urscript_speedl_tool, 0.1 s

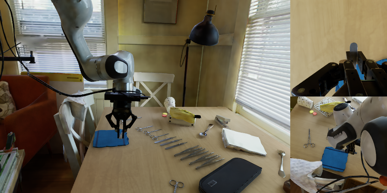R -91 362 686, -1 96 -28, -100 -3 -5, 12. Camera 432, 1 27 96, 100 -3 0

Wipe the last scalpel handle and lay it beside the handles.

speedl(in_tool([-0.107, 0.045, -0.036, 0.15, 0.10, -0.43]), a=5)
rq_move(255)
